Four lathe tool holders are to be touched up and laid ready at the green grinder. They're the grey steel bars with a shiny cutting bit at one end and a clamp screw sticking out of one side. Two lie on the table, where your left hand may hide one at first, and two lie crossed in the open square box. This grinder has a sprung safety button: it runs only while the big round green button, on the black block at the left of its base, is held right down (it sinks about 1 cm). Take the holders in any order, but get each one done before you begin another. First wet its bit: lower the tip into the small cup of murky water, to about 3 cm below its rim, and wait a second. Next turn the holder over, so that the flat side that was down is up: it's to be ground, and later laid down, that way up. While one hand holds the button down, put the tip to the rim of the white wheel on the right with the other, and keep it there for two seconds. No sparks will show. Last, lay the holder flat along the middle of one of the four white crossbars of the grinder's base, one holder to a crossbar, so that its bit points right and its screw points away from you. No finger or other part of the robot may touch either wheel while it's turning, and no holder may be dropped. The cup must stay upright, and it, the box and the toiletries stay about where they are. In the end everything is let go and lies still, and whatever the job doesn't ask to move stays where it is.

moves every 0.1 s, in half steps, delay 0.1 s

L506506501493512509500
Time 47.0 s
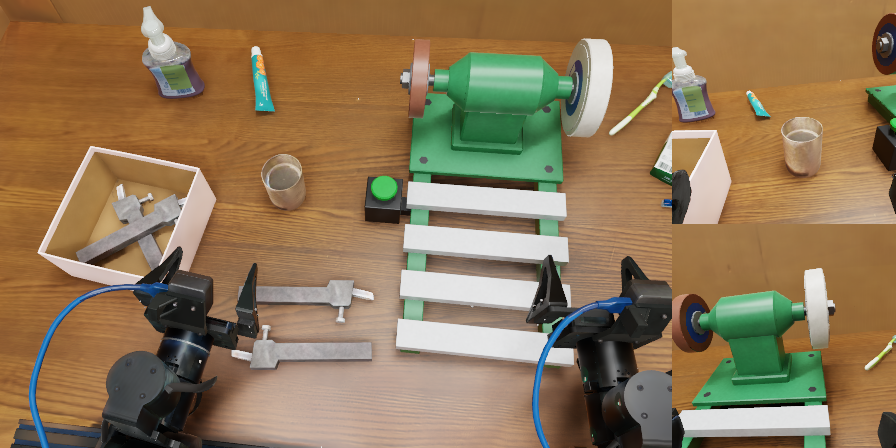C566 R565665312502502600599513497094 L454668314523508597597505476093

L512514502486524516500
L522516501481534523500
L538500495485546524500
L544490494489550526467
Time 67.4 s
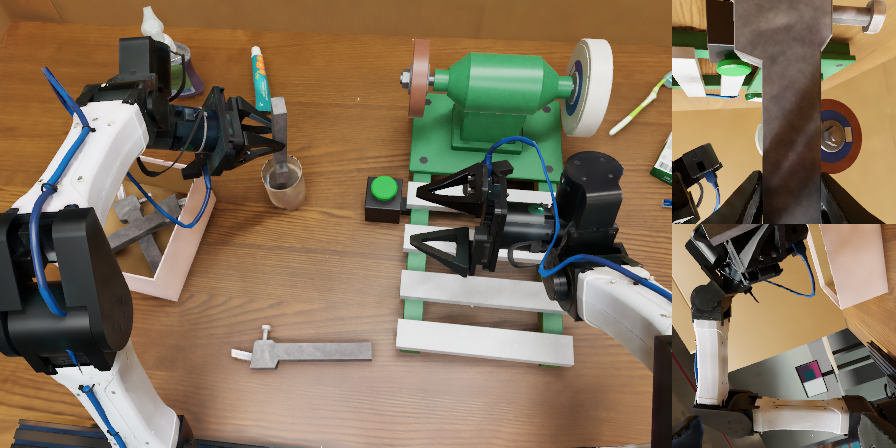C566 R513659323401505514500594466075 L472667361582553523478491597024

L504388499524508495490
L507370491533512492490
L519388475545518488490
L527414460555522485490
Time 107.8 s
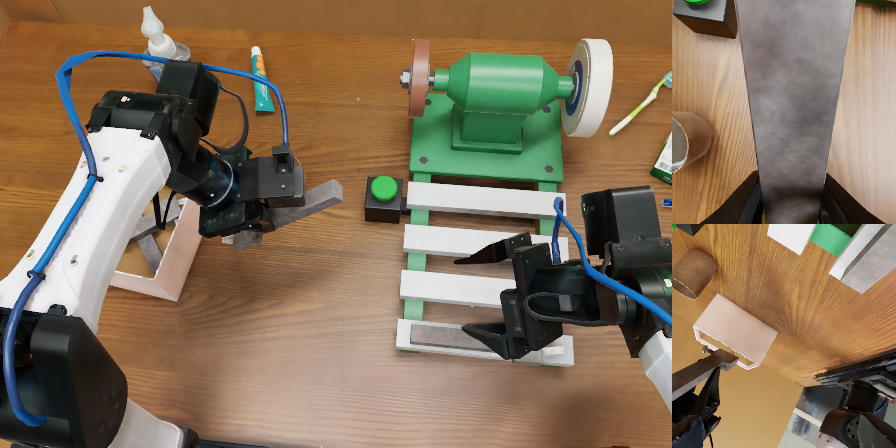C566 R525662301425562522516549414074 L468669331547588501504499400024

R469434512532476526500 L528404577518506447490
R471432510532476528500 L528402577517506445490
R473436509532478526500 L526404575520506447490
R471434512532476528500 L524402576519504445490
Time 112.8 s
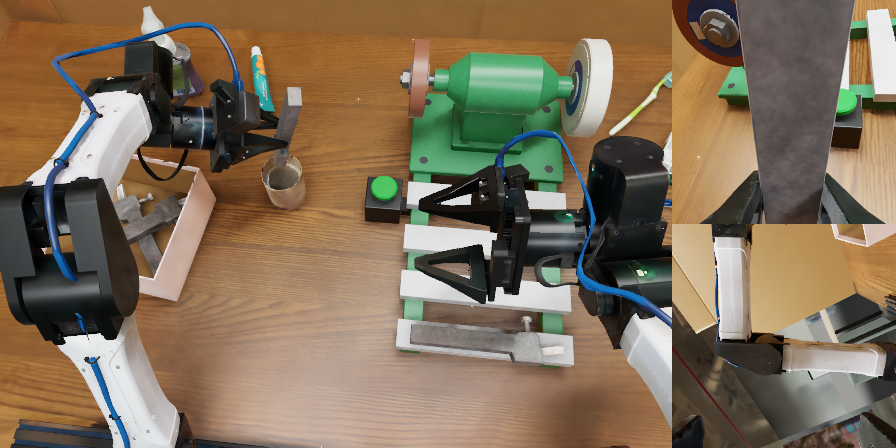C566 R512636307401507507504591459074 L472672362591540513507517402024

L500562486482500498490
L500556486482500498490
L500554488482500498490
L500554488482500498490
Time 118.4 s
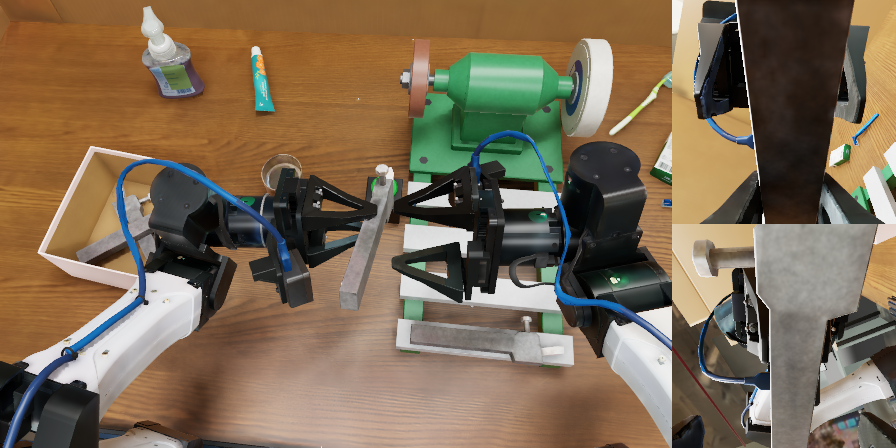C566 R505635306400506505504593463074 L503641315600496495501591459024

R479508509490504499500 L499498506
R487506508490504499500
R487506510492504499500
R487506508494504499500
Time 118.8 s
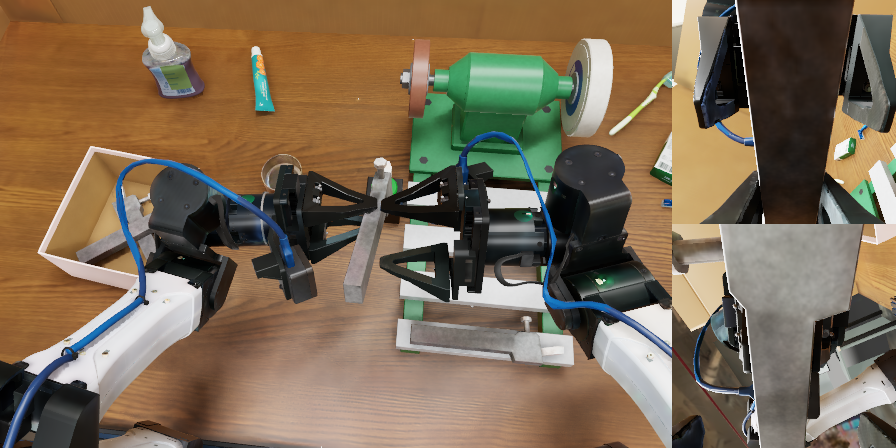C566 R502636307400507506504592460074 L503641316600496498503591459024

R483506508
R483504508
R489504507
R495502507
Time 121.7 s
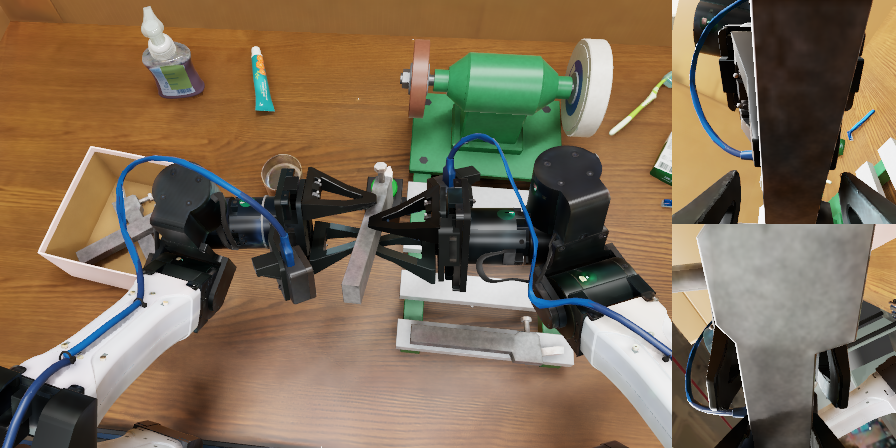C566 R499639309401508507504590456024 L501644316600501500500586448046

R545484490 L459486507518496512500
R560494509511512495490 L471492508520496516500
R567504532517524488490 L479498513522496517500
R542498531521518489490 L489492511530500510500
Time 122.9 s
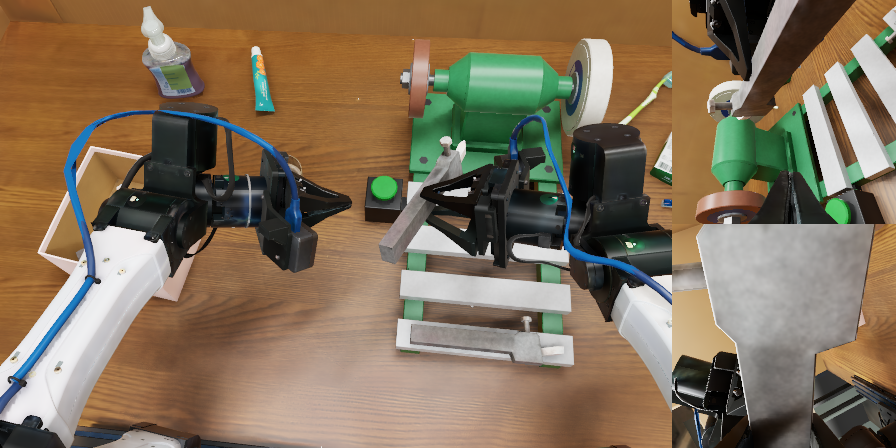C566 R515649323412533533518590459024 L495651325592537513478577440000

R557544565515520456490 L521554556491482543500
R564552562514518450490 L520558560490480548500
R569550554512514448490 L518558562488478548500
R571550550511510446490 L518560564488476548500
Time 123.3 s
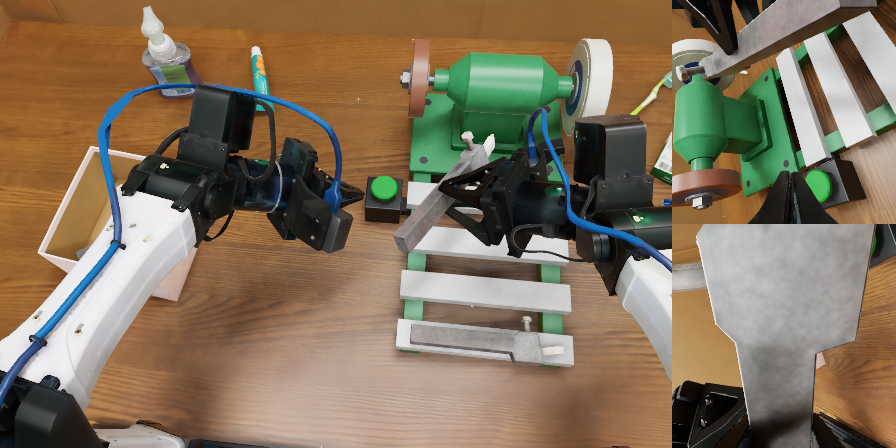C566 R524658330425552540535583457024 L499658332579559516466565432000

R574548541509506444490 L516560564486476548500
R575548533507502445490 L516562562486474548500
R578546524503498445490 L516560562488474548500
R579544520501494445490 L515560559486474548500
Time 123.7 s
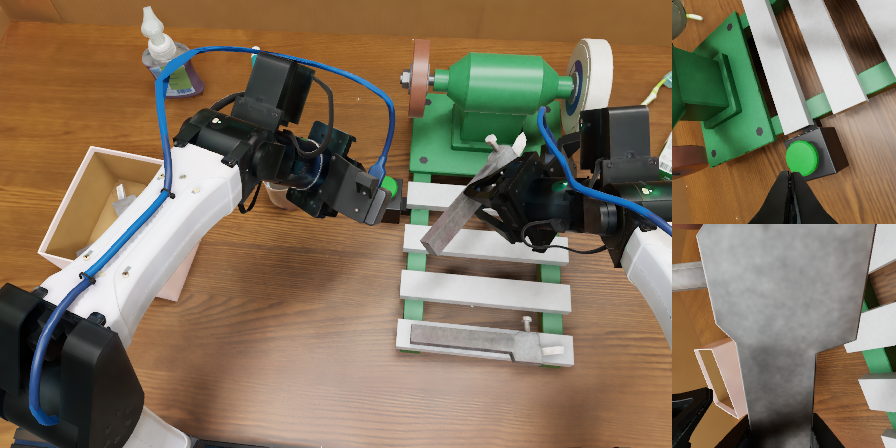C566 R534667332442571540556571456024 L502667340560578517459548423000

R580540512497490446490 L513560559486474548500
R580538508495488446490 L513562559488474546500
R579536502493484448490 L513566557488476546500
R580534498490482449490 L513570553488476546500
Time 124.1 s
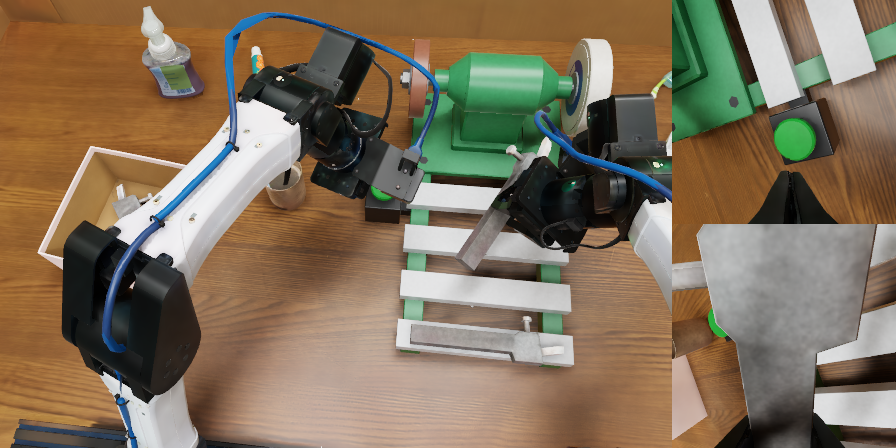C566 R544673330459585532575552458024 L504675348536592514458529414000

R581530490486480451490 L509578541489478544500
R583526486486480451490 L506584531489478544500
R584518477484476454490 L500576518492482533500
R585512469480474454490 L500566514497486525500
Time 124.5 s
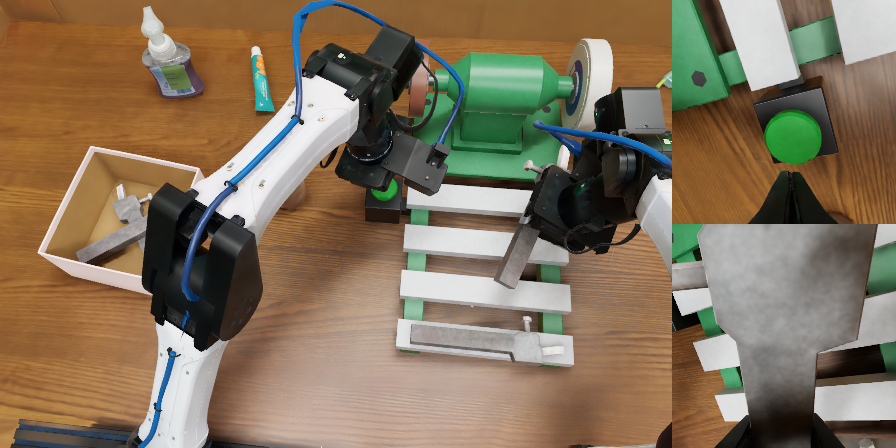C566 R555677325475595519588530464024 L506686352513599509462513409000

R586510475476472457490 L497550506498492514500
R583512484477472459490 L501538506499496508500
R564512494484480470490 L502530504
R552514512487484475490 L504532501
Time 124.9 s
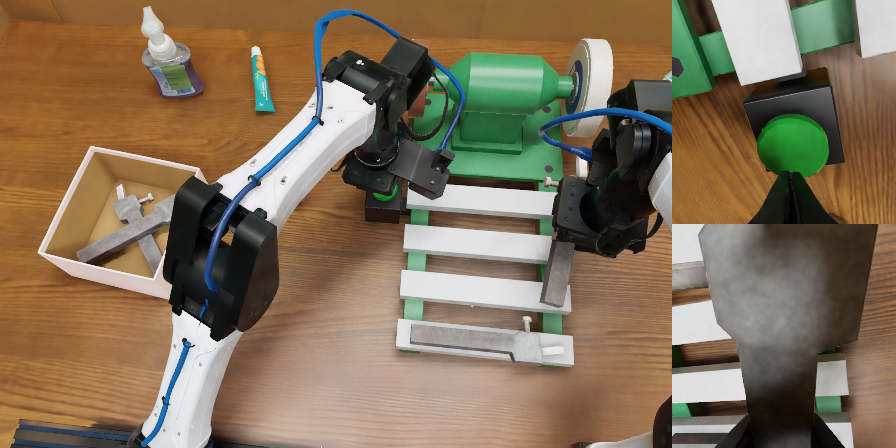C566 R564677321490599507596512475024 L505689353508599510465512407000

R543512523487488479490 L504536498
R540514527486492482490 L503538496497502504500
R537514522488496483490 L501540492495502505500
R532510516490498487490 L501540490493502505500
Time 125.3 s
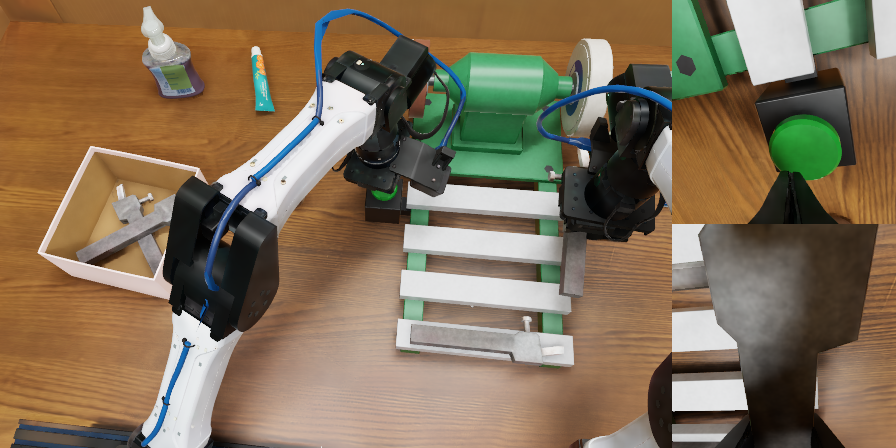C566 R568678326495600502598506482024 L505690354508599512465514407000

R528508515491502489490 L501536490493502505500
R524508515493502491490 L501534490493502505500
R522508515493504491490 L501534490493502505500
R522510513493504491490 L501534490493502505500
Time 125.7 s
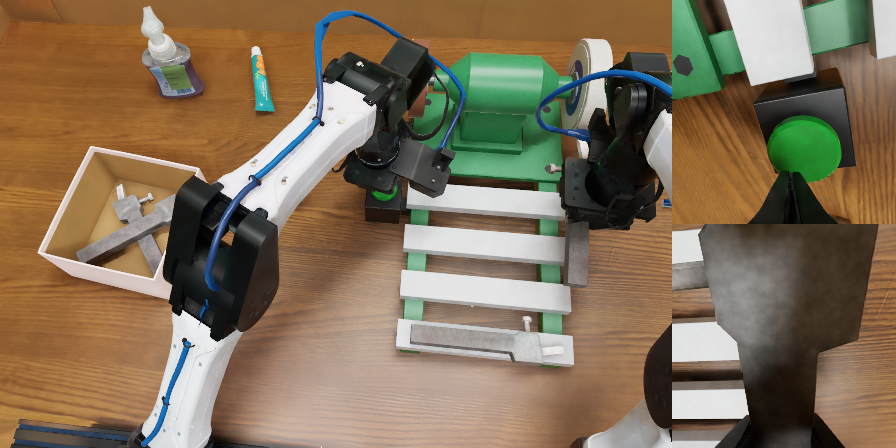C566 R569678328496600501599504484024 L505690354508599511465513407000

R522508513493504491490 L501530490495502505500
R521510507493504493490 L501520492
R518510502493504493490 L502508498
R518508498493506493490
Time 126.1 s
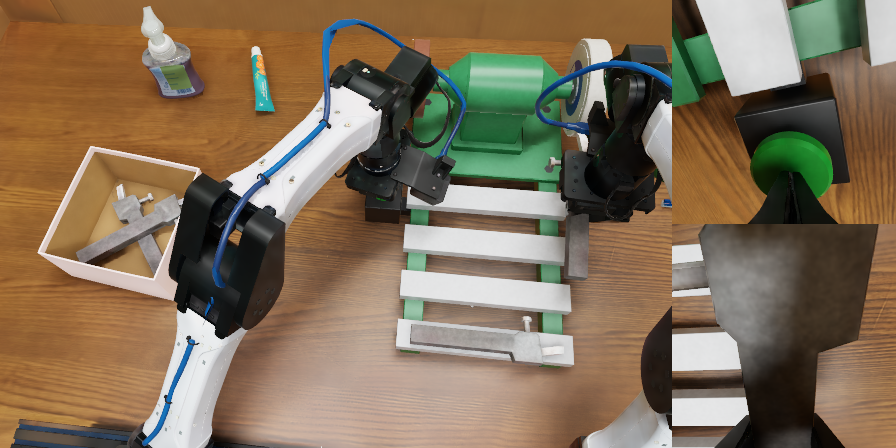C566 R569678330496600501599504484024 L505694353506599509464510407000

R518508498493506493490
R518508498493506493490
R518510498493506493490
R516508498495506493490
R512504498497504494490
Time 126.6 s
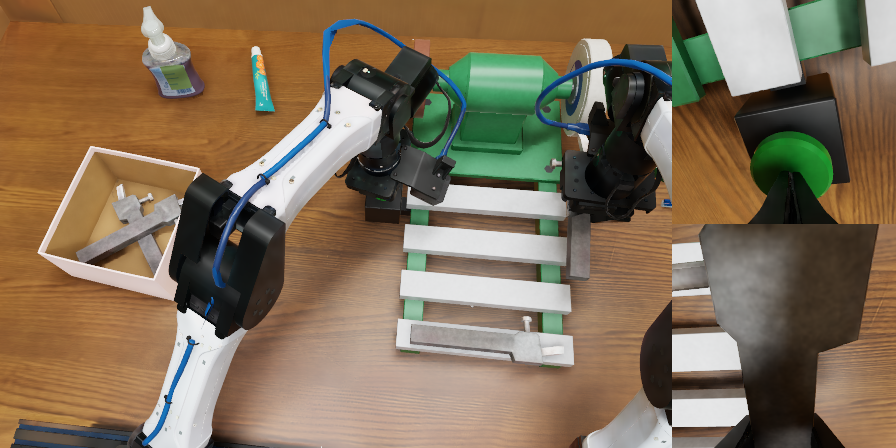C566 R570679330498600500599502484024 L505694353506599509464510407000

R508500499
R504500499
hold
hold
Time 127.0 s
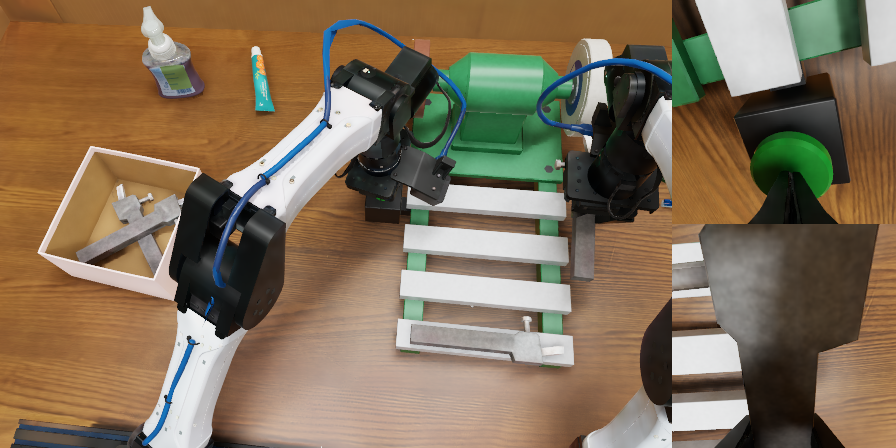C566 R571679330500600499598500482024 L505694353506599509464510407000

hold
hold
hold
hold
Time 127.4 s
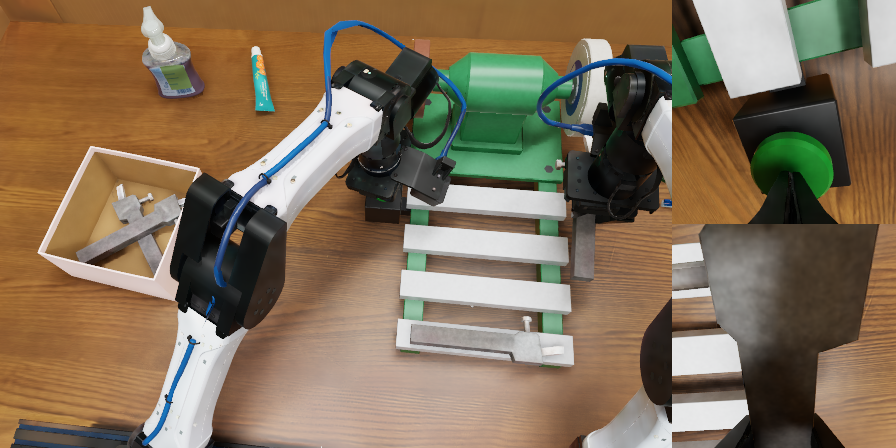C566 R571679330500600499598500482024 L505694353506599509464510407000

L495524491494500503500
L490548483487500508500
L485562478483500510500
L480568472481500512500
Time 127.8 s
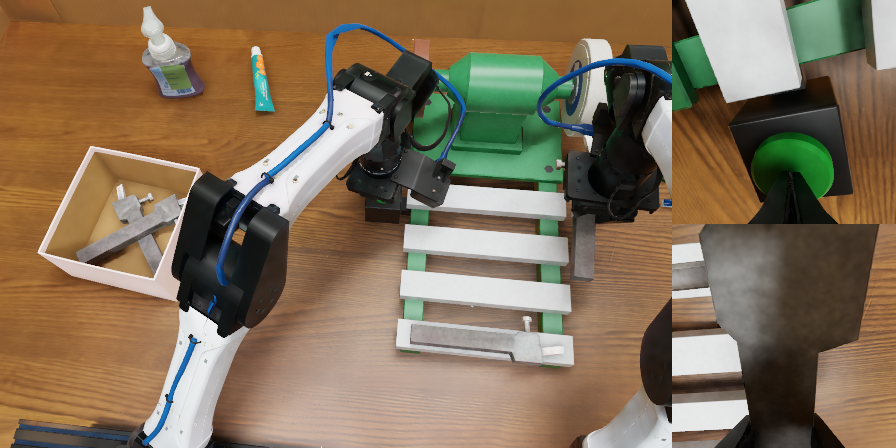C566 R571679330500600499598500482024 L505696353505600508464510407000

R501500506 L478582467477500513500
R502500514498502500490 L473594461476500515500
R503498520 L473594461476500515500
R503496522500502498490 L475590463476500515500
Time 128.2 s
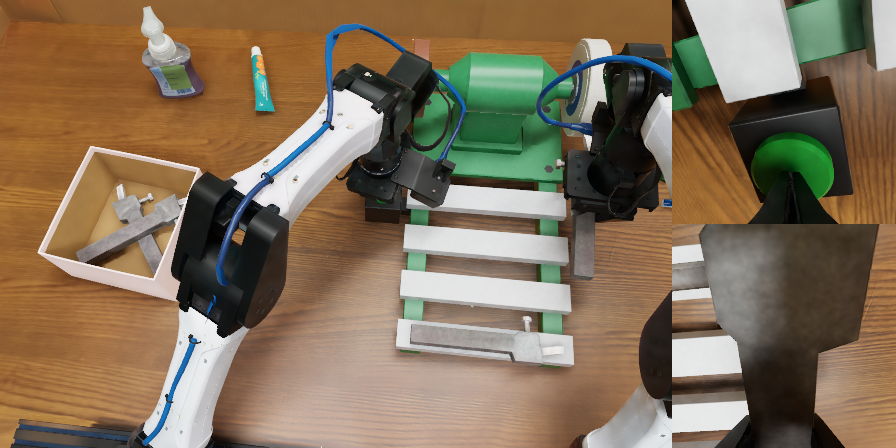C566 R572680332500600497598500482024 L505696353506599509464510407000

R503494522 L475590463476500515500
R503494524500502498490 L475590463476500515500
R502496518 L475590463476500515500
R502498516 L475590463476500515500
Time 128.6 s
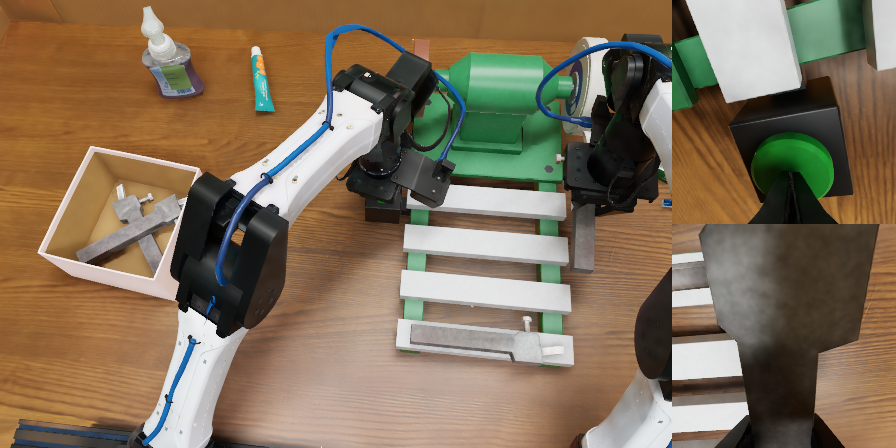C566 R572679333500600495598499481024 L505696353506599509464510407000

R502500514 L475590463476500515500
R502500514504502498490 L475590463476500515500
R502500514504502498490 L475590463476500515500
R502500514504502498490 L475590463476500515500
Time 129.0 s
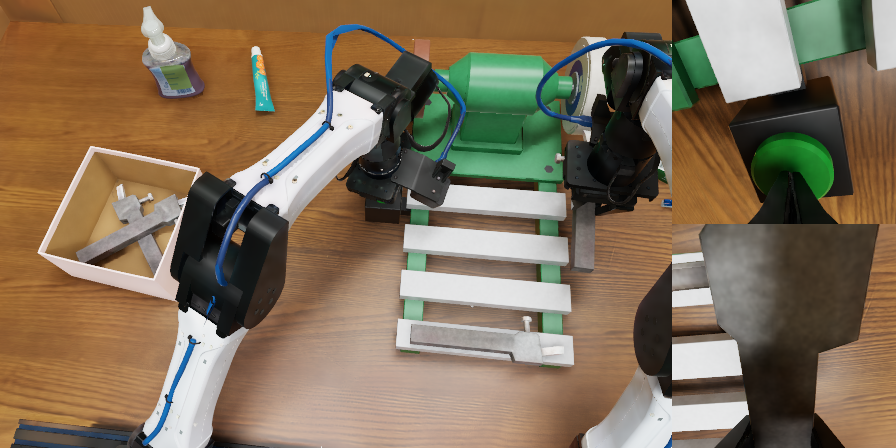C566 R572679333499600494598499481024 L505696353506599509464510407000

R502500512 L475590463476500515500
R501500510 L475590463476500515500
R501498510 L475590463476500515500
R503500508 L475590463476500515500
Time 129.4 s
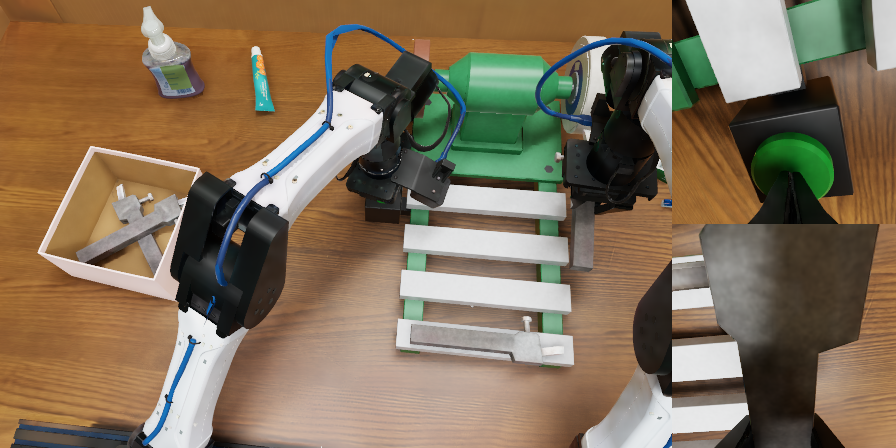C566 R572679333499600494598499481024 L505696353506599509464510407000

R503500508 L475590463476500515500
R503500508 L475590463476500515500
R503500508 L475590463476500515500
R503500508 L475590463476500515500
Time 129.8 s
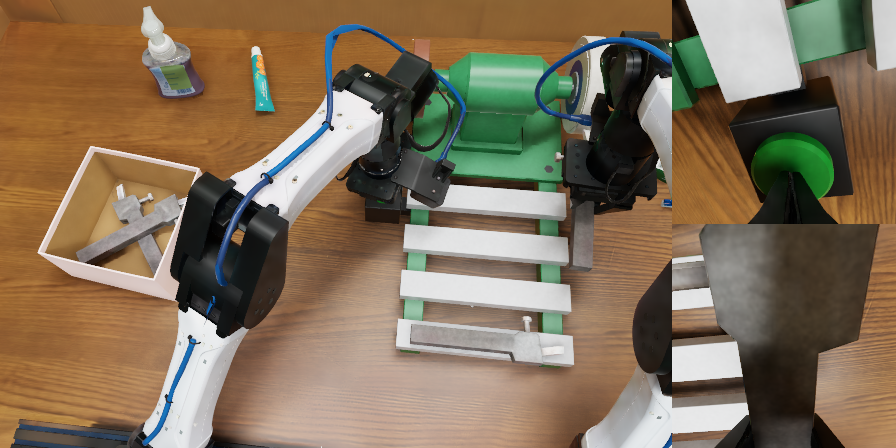C566 R572679333499600494598499480024 L505696353506599509464510407000

R503500508 L475590463476500515500
R503500508 L475590463476500515500
R503500508 L475590463476500515500
R503500508 L475590463476500515500
